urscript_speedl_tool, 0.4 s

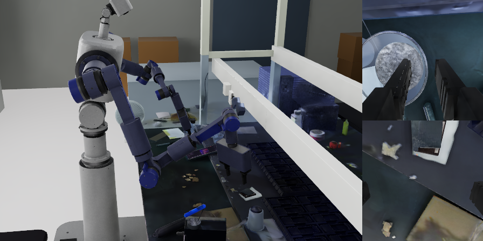R 221 770 1450, 16 98 12, 61 -1 -79, 82. L 47 838 2099, 33 93 17, 14 13 -98, 19. Camera 869, 0 34 94, 100 0 0

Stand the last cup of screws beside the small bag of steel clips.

speedl(in_tool([0.000, 0.000, 0.000, 0.00, 0.00, 0.00]), a=5) # right
rq_move(1) # right
speedl(in_tool([-0.002, -0.004, 0.020, 0.00, 0.00, 0.00]), a=5) # left
rq_move(195) # left
